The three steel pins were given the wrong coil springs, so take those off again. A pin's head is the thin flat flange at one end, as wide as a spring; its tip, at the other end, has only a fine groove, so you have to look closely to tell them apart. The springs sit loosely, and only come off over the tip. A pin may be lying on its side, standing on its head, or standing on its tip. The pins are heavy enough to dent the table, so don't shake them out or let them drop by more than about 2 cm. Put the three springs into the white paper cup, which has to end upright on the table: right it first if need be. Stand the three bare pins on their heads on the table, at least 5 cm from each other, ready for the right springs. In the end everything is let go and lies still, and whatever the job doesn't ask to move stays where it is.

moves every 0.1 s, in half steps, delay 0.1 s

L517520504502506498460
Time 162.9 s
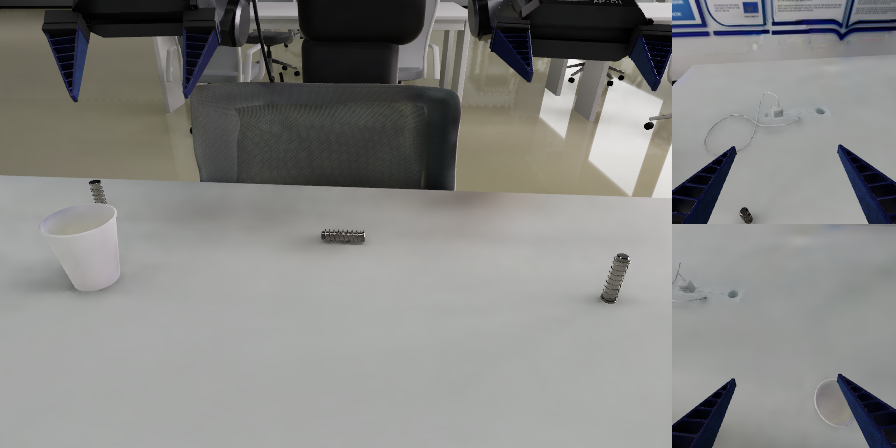C529 R451532362508561421401500489104e446524467 L558527354479525405402496520103e582522484

L533542509504512498460
L556576515506514495460
L562594518504516496470e627434505
L564610522505514493482
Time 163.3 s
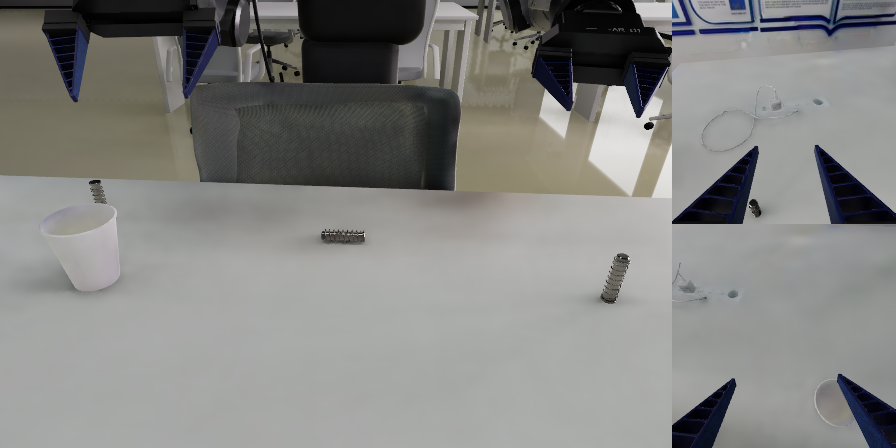C529 R451532362508561421401500489104e446524467 L565536356470526408405497530052e597516484

L560612520507512493494
L554614517506512495500
L552614513503514494500
L541606512505512493500
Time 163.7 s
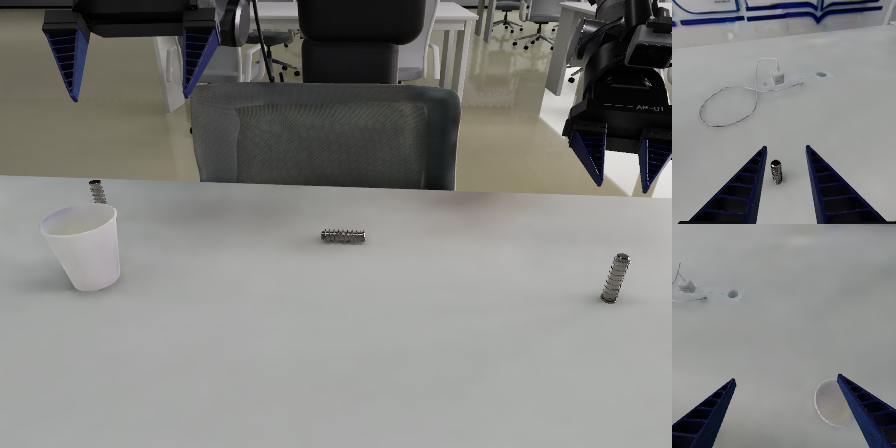C529 R451532362508561421401500489104e446524467 L576557359462528412408499539041e619501476

L533590507506512495500
L518562502504510498500
L516544498502506496500
L506522499
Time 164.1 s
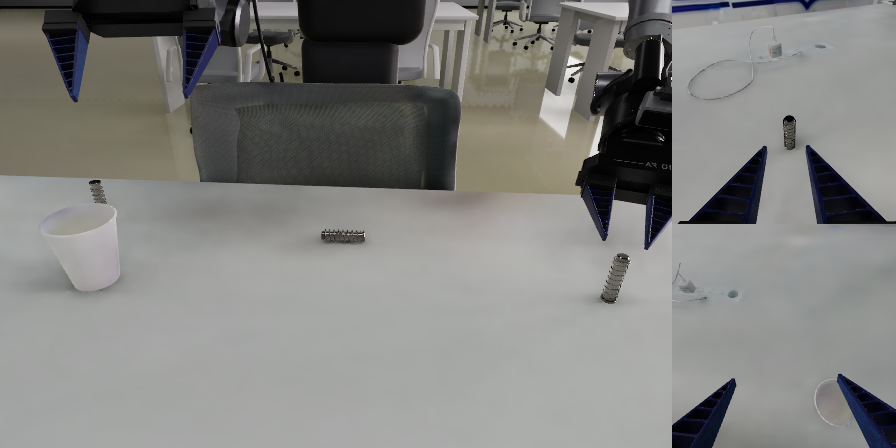C529 R451532362508561421401500489104e446524467 L582573360457531416411500546041e622498461

L502508500
hold
hold
L487512487
L475526474
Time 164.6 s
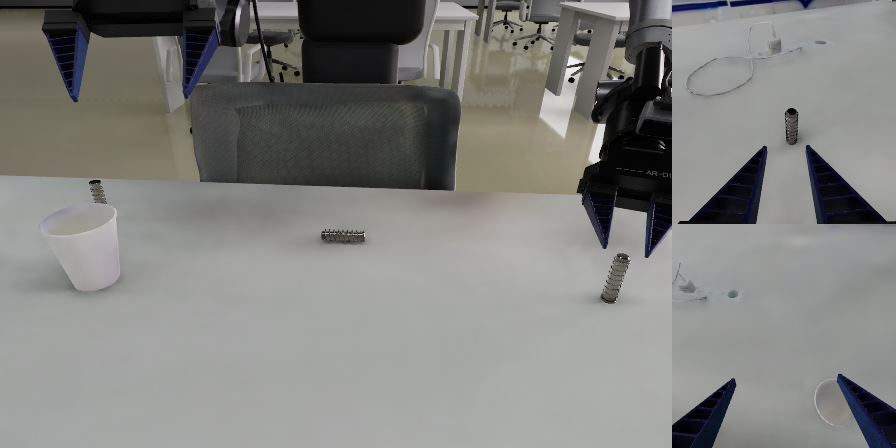C529 R451532362508561421401500489104e446524467 L582576360456532416411500546041e621499459

L473530469
L479530466
L483524472
L488518477
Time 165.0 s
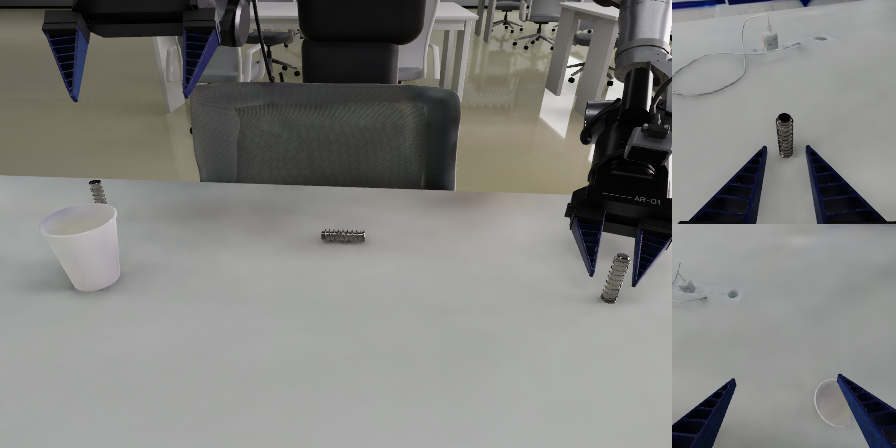C529 R451532362508561421401500489104e446524467 L577581354456532416411500546041e615504453

L494514484
L497508490
L500504496502500500460
L498500498502500500460
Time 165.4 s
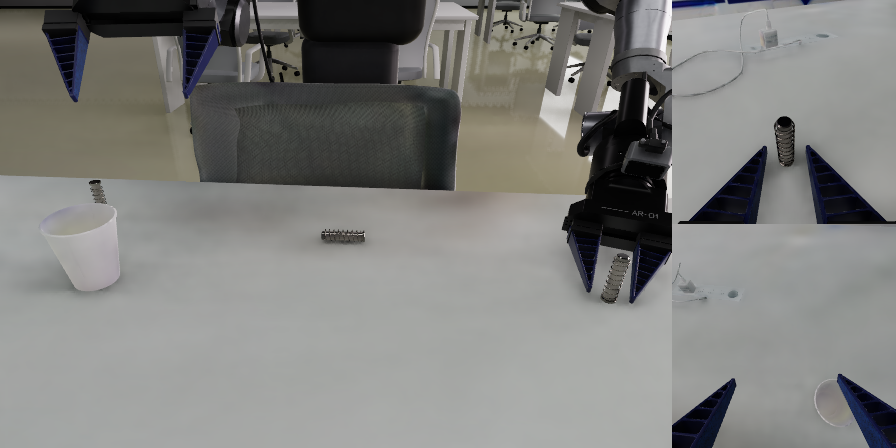C529 R451532362508561421401500489104e446524467 L576584351456532416411500546033e612506450

L498500500500500500474
L500500500498500500486
L502500500500500500486
L502500500500500500486
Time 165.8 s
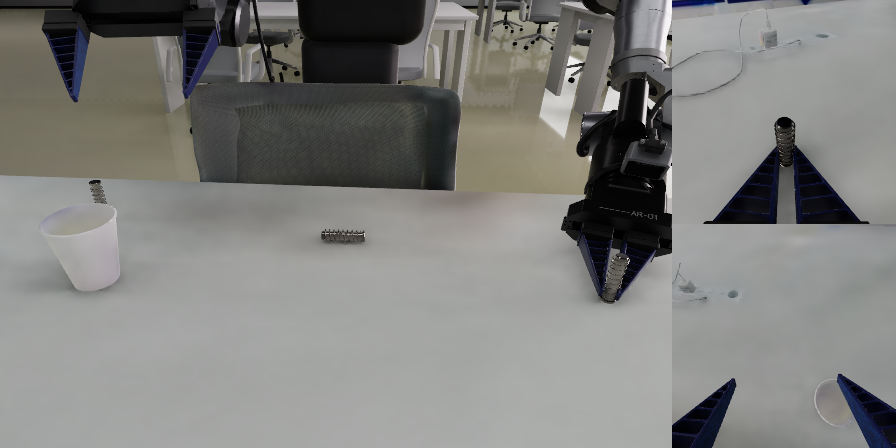C529 R451532362508561421401500489104e446524467 L575584351456532416411500546015e612506450

hold
hold
hold
hold
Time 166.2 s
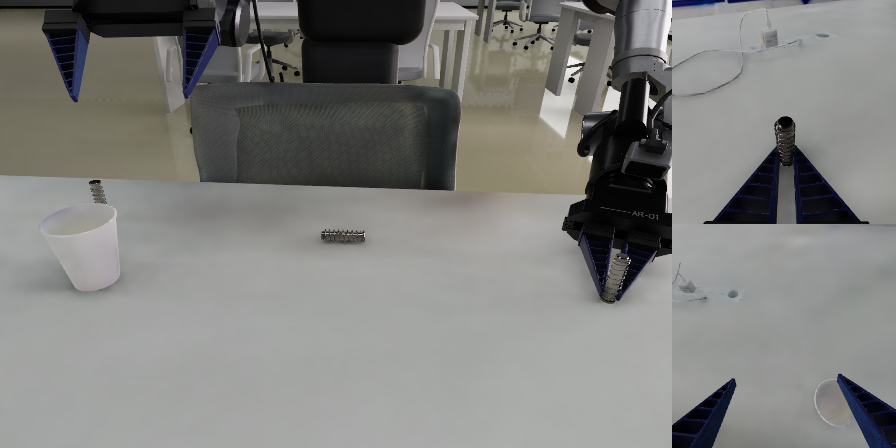C529 R451532362508561421401500489104e446524467 L576584351456532416411500546015e613506450

L500492500
L500484500
L502468500
L502456500
L500450500
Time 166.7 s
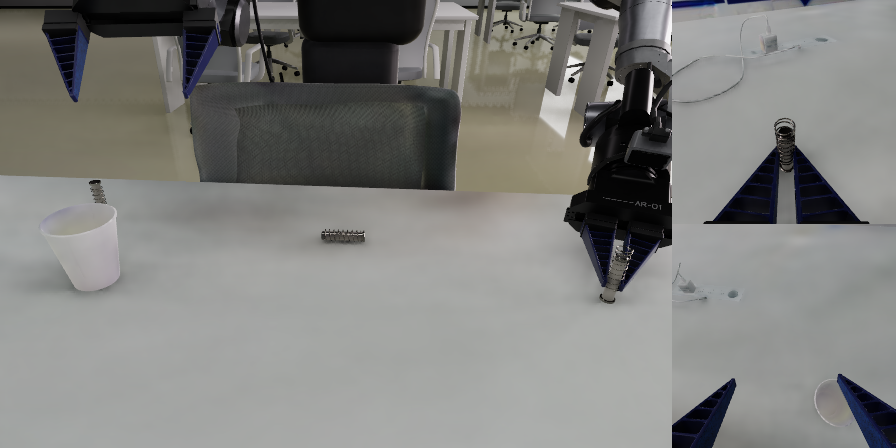C529 R451532362508561421401500489104e446524467 L576579351456532416411500546015e615504452

L498450500
L498450500
L500450500
L500470500
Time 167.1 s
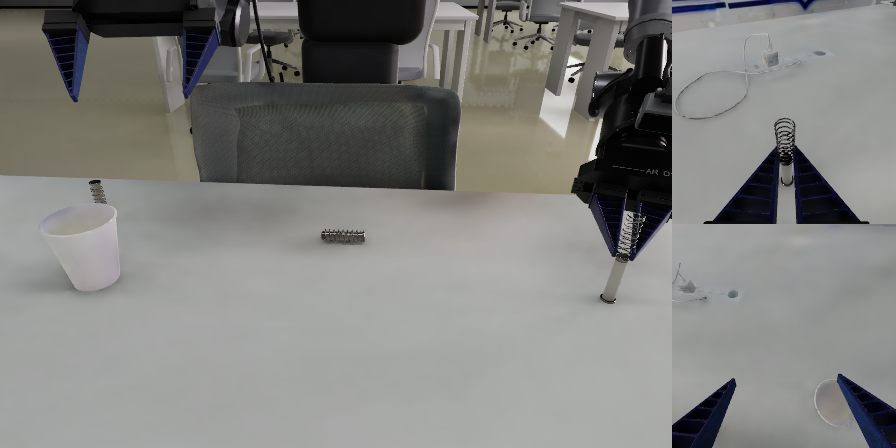C529 R451532362508561421401500489104e446524467 L575569351456532416411500546015e620500456

L500490500
hold
hold
hold
R510496499500490500460 L480480502500506498490
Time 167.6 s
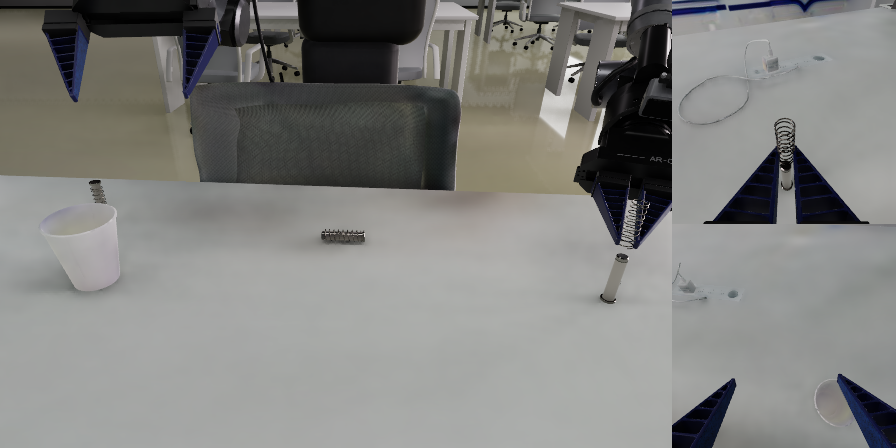C529 R451532362508561421401500489104e445524466 L575567351456532416411500546015e622498457

R520494498502478500460 L456460502500512498490
R532490497502466502460e426480483 L418438502500522502490
R544488498502458502464e417474476 L394432504500532502490
R556492496502456504476 L374446504498538500490
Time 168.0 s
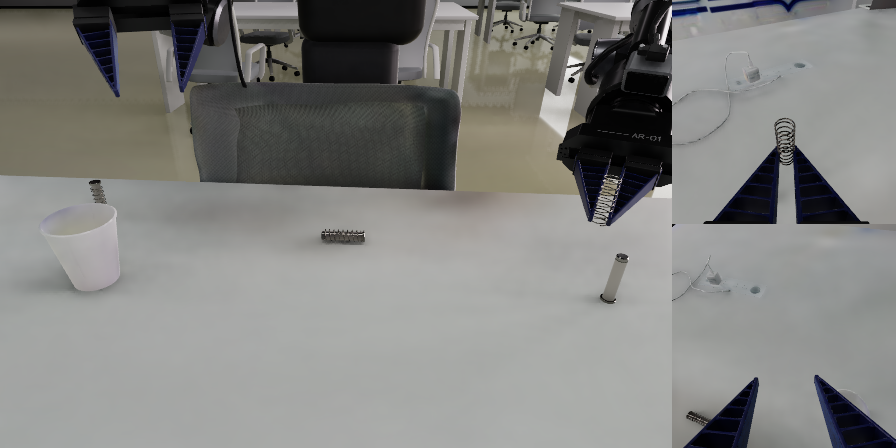C529 R458530362524562425405500470051e437522464 L564558352447533422417499556015e623494454

R566494493502456502491 L368468507498538498490
R578500494502456502500 L364490509500536500490
R584504496502456504500 L368502507500536500490
R598512494504456504500e498480442 L368514507500534498490
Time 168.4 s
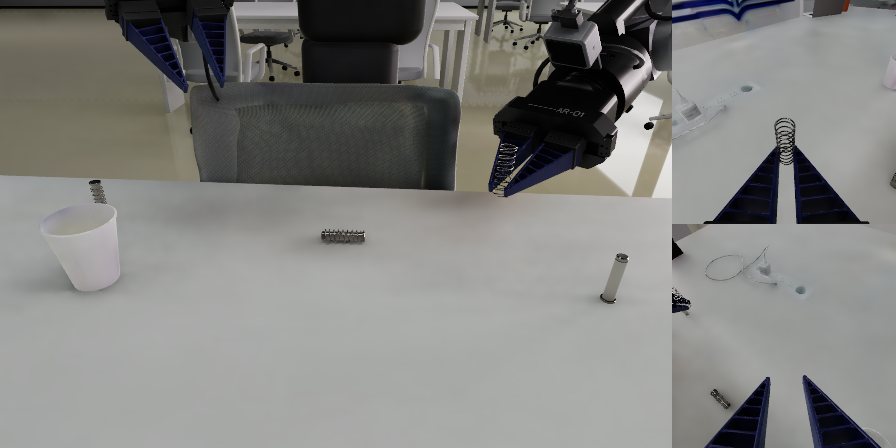C529 R473529361546564438420499440035e431518455 L536553353428532439435499576015e620489438

R604518492504458504500e508480439 L370516505500532498490
R590528493504466504500 L384512505500530500490
R576532494502472502500 L406510501498526498490
R552528497502480502500 L436508498498518498490
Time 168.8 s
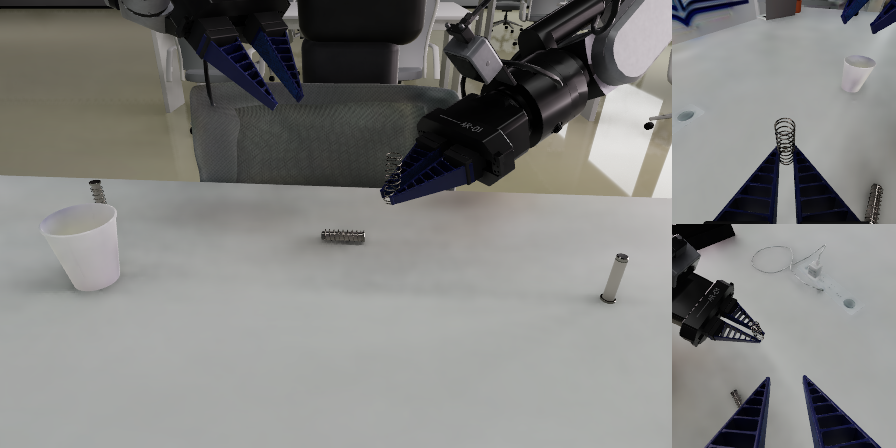C529 R492534360560566455440499420035e433515445 L510555355416532457454499589015e608489422

R534524497502488502500 L454504501498512498490
R516512496 L480502498500506498490
R506504499 L494500499
hold
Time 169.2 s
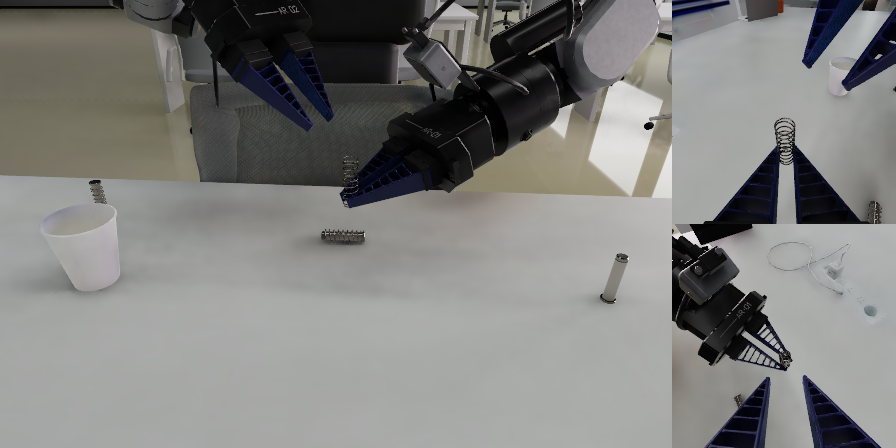C529 R498538359562567460446500416035e436514442 L502556355413532463461499592015e601489415

hold
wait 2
R513516493
R525530485
R529540485
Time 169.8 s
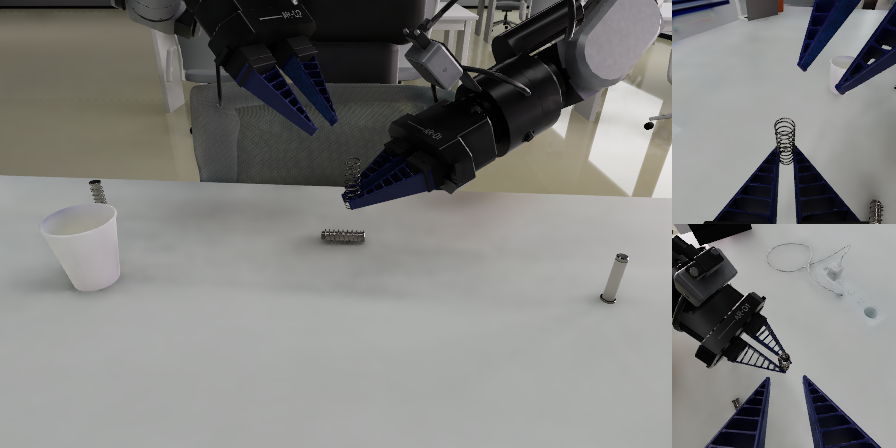C529 R500540358563567460446499416035e437514441 L502556355413533463461500592015e601488415

R529540485500500498500
R523532488e499496492
R517526492e491492489
R507518493
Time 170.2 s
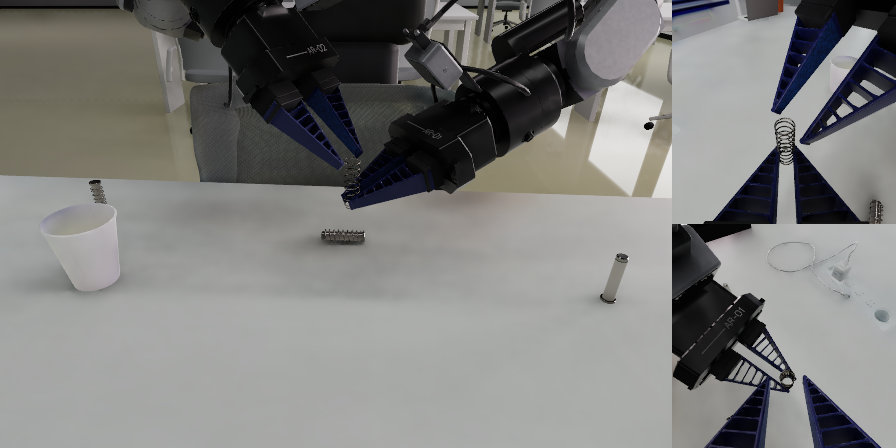C529 R506546355563566460446500416035e439515440 L502556355413533463461500592015e601488415

R506514497
R502506498502500500465
R502502500502500500465
R500500500500500502480
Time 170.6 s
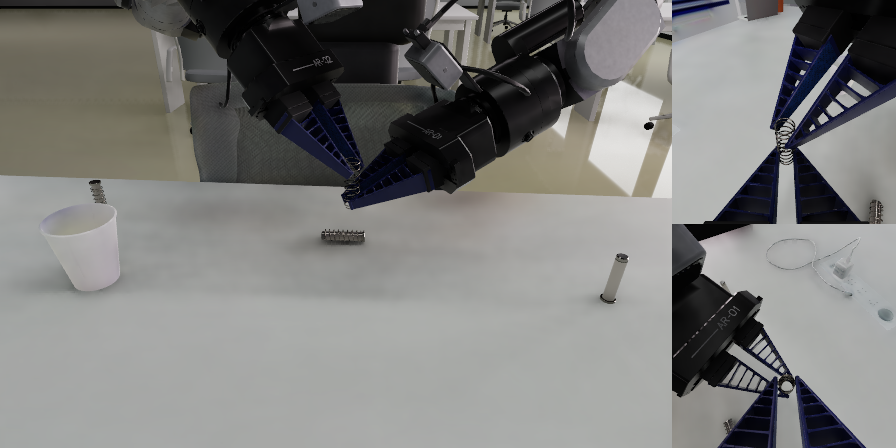C529 R507548354563566460446500416017e439514439 L502556355413533463461500592015e601488415

R500500500500500502486e483492496
R500500500500500500486e483492496
R500500500500498500486
hold
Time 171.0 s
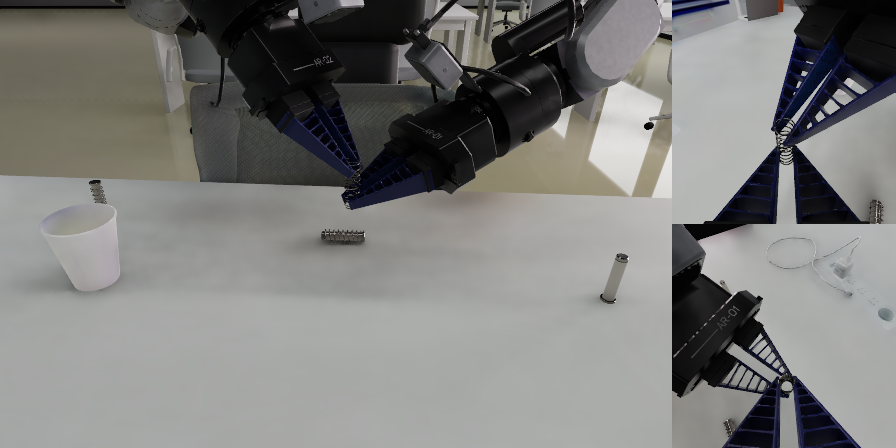C529 R507549354563567460447500415015e437513439 L502556355413533463461500592015e601488415

hold
hold
hold
hold
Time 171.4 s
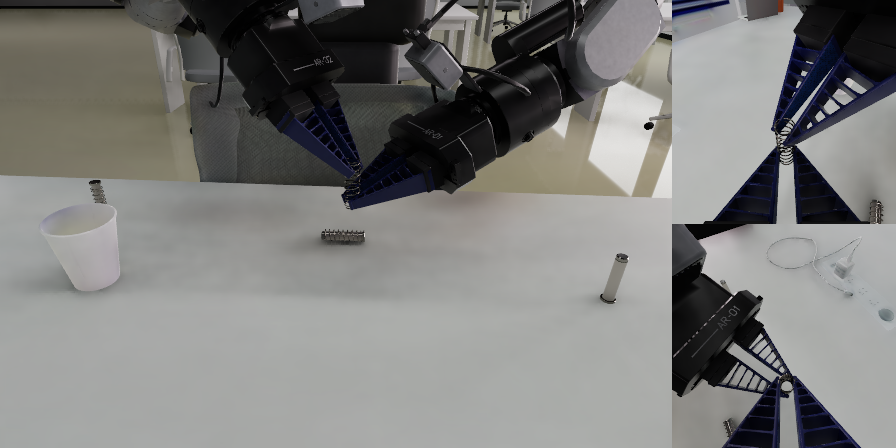C529 R507549354563567461447500415015e437513438 L502556355413533463461500592015e601488415

hold
hold
L500498500500500500526
L500498500500500500525
L500500500500500500519
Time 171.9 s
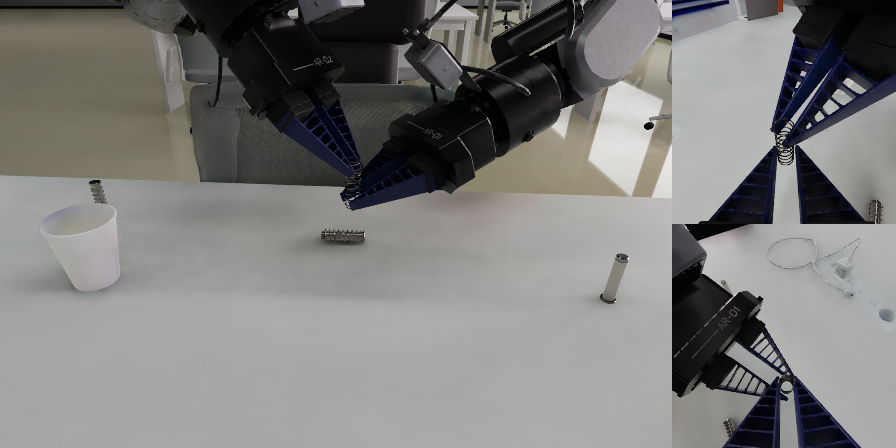C529 R507548354563567461447500415015e437513438 L502556355413533463461500592028e601488415

hold
R474496503500512502490 L525490510
R450490503500524502490 L548482519
R416488506502532504490 L580472520501484494500
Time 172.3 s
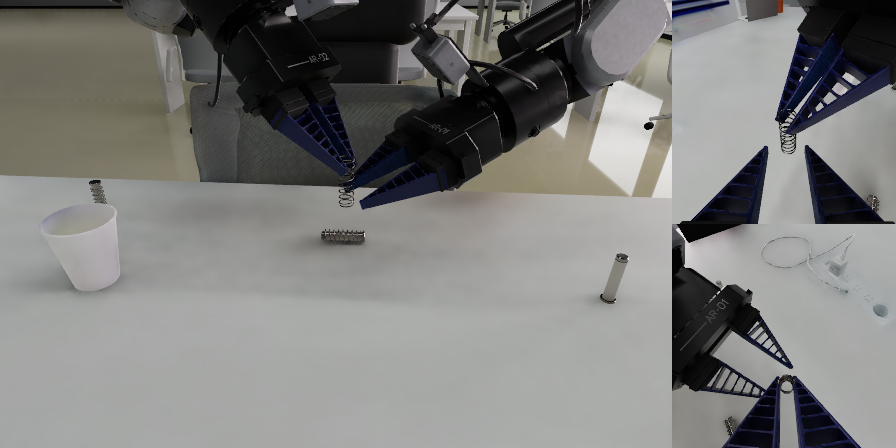C529 R504548354560567457442500419015e436513440 L506555356413533463461500592039e605487418

R394486506502536504490 L598462518505468489500
R384488505502536504490 L604458518509462491500
R384490509502534504490 L604460516509462493500
R382494508502532504490 L611466509509462493500
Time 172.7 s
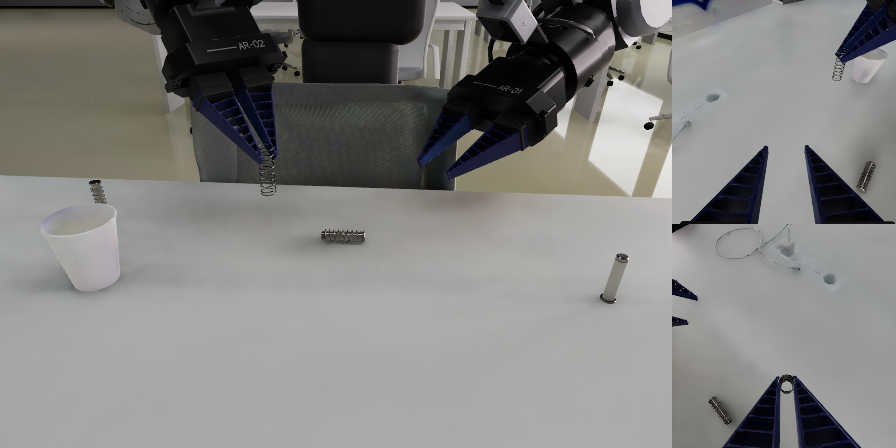C529 R482545355546570445423500436015e429515449 L527548358427541446441500581039e621485435

R382498508502530502490 L615472507507464491500
R380502508504532502490 L617478504509462491500
R382506508504534502490 L617484504511462491500
R382512506504534504490 L617492502511460493500
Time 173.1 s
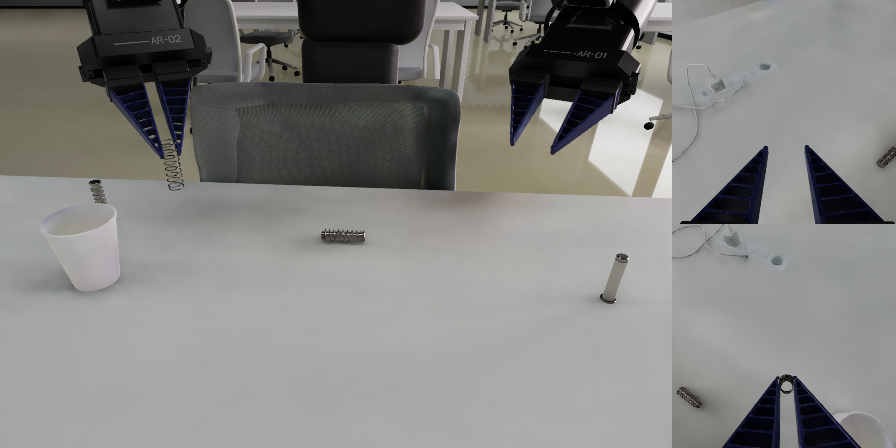C529 R458545357531572438410501456015e423514457 L552543359447550431421500561039e629485454

R382518508504536504490 L619498500513458493500
R398522506504534502490 L596506498511462493500
R414526505504530502490 L576510496510466495500
R440524502504524502490 L548514499508476499500
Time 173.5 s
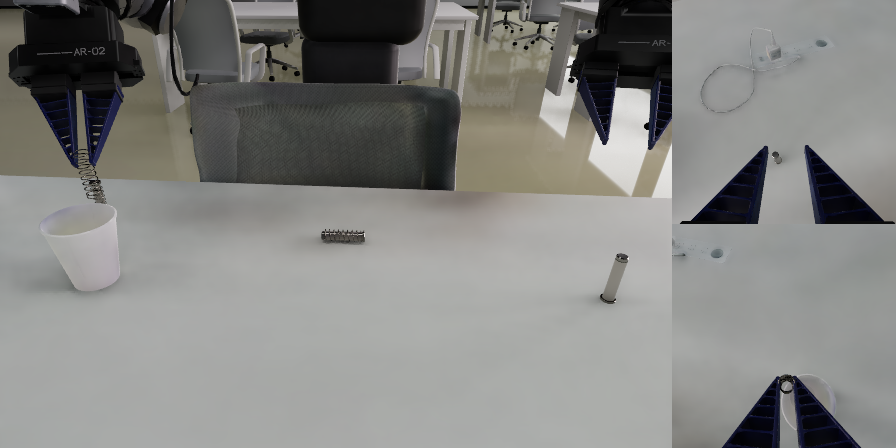C529 R436548357514574434402500479015e420514463 L574544359472559424407501536039e630485464

R462520502504518500490 L530510497506484497500
R484510500502508500490 L514506499504492500500
R492504501
hold
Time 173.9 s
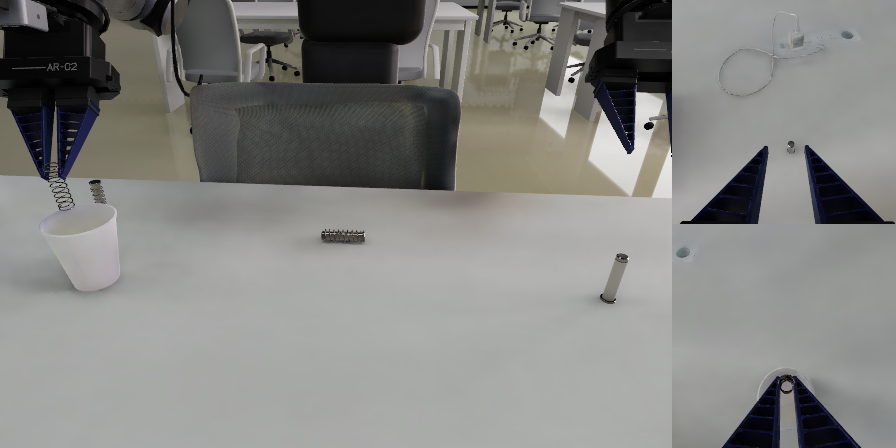C529 R429552358507575434401500489015e421515463 L580546359480562424404500526039e629487465

hold
hold
R498524502
R500544502
R503566506
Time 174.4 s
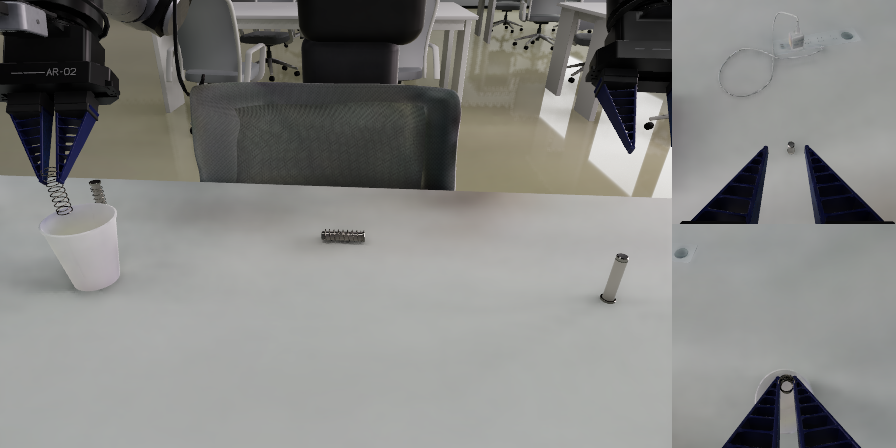C529 R428554357507575434401500489015e422515464 L580546358480562424403500526039e629487465

R502574504
R501566506
R500552504
R500534502
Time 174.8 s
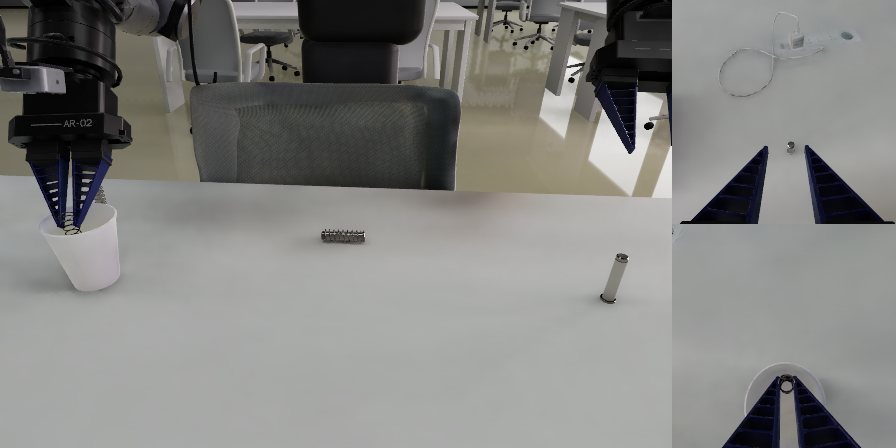C529 R429567358507575434401500490015e425517467 L580546358479562424403500526039e629487465

R502526502
R500512500500500500514
R500504502500500500512
R500500502500500500508
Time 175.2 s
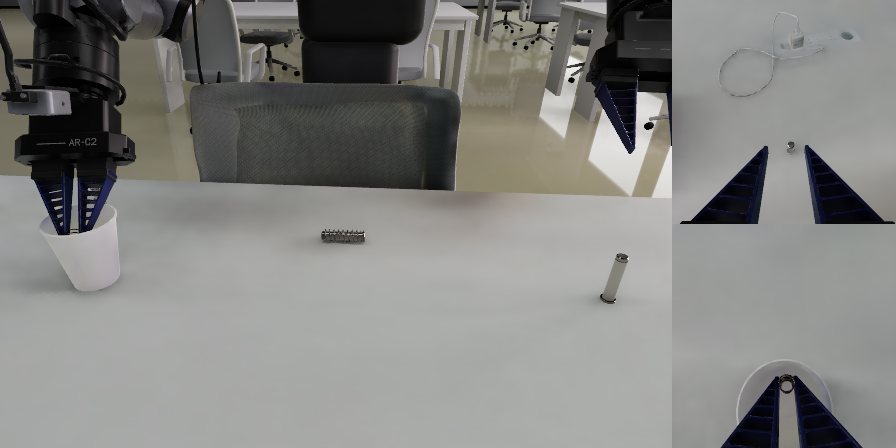C529 R429571358507575434401500490020e426518467 L580546358479562424403500526039e629487465

hold
hold
hold
hold
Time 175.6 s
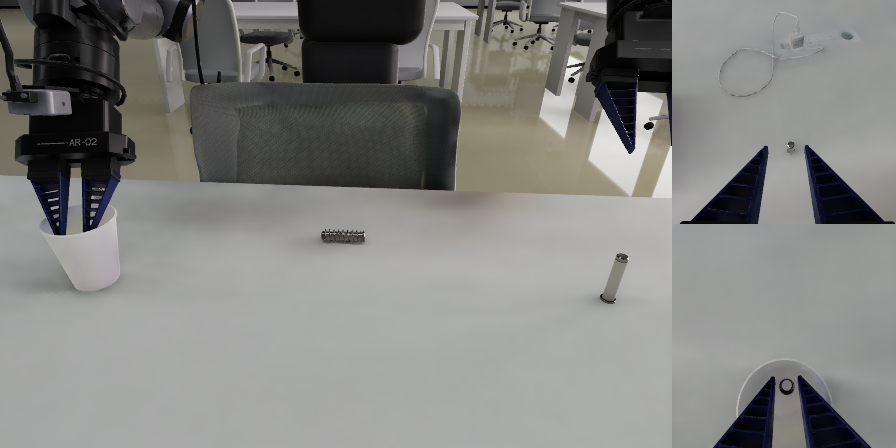C529 R429571358507575434401500490025e426518467 L580546358479562424403500526039e629487465

R500474500
R500448500
R487422515484516500515
R477412534472532499515
R467438568470534501508
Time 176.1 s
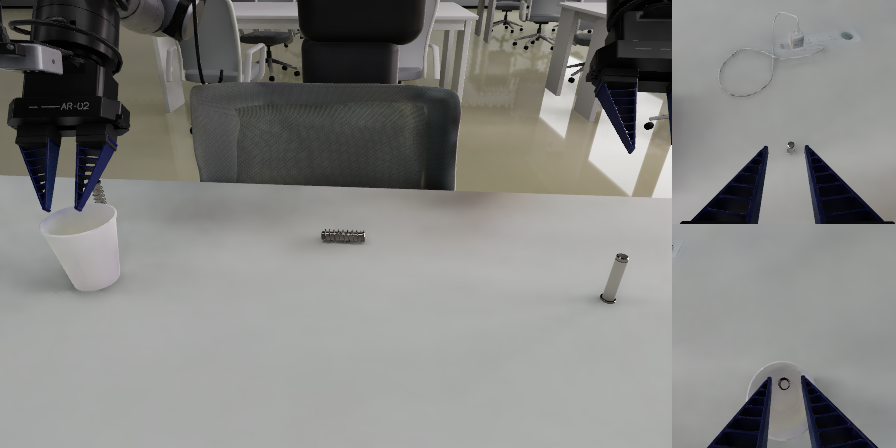C529 R427560360501570429400500498035e427518473 L580546358479562424403500526039e629487465

R456452579466530503500
R456490599470522503500
R460510606472512505500
R469538612478500504500e494420637
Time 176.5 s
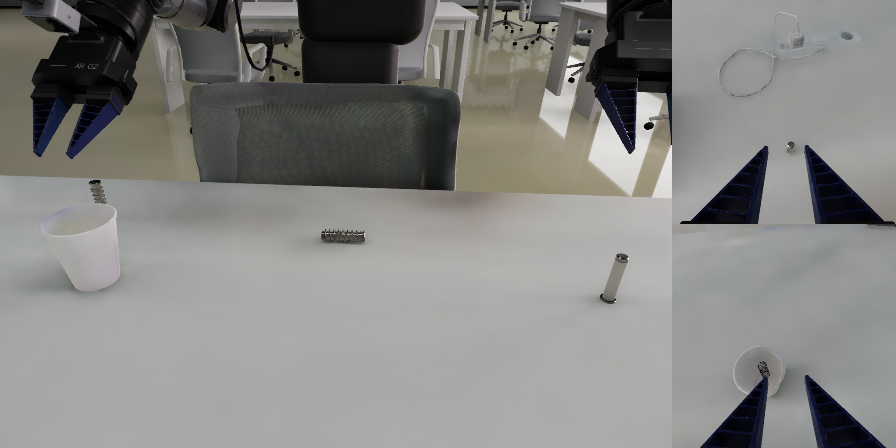C529 R419552377486551415401500516039e437516499 L580546358479562424403500526039e629487465

R479552609482490502500e455404611
R491572607488478501500
R490576603490474501500
R491572591494474503500
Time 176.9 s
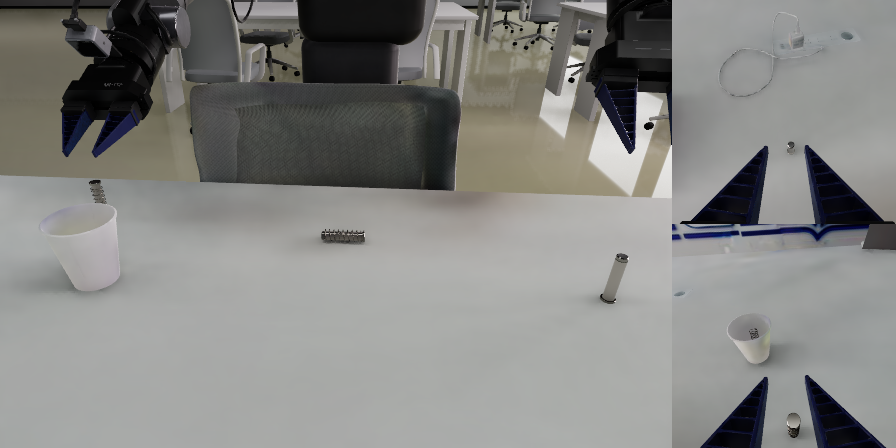C529 R415560397494536407400501506039e428499519 L580546358479562424403500526039e629487465

R494566577494476501500
R495548551496482500500
R493536535498488502500
R497514514498494500500
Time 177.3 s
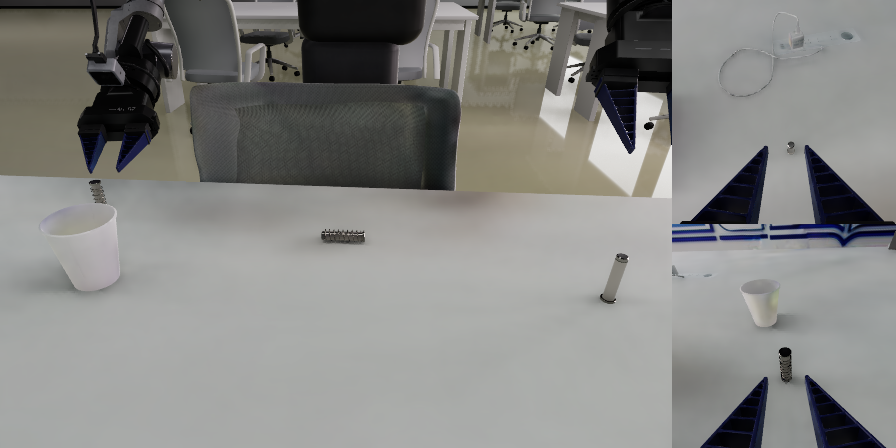C529 R414571411508531405400500491039e414490515 L580546358479562424403500526039e629487465

R497508506
hold
hold
hold
